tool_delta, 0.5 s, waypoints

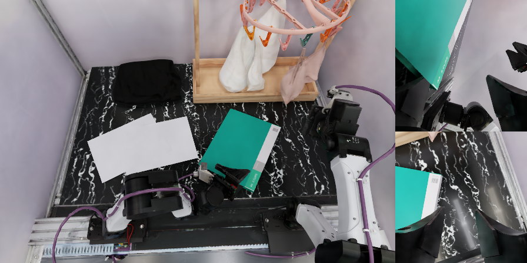R 385 686 381, 23 66 72, 95 0 -30, 49. L 155 838 256, 65 26 72, 9 -96 26, 90. Camera 899, -1 88 48, 100 1 0

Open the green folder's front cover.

R500500500500500500501 L495498508500500503483
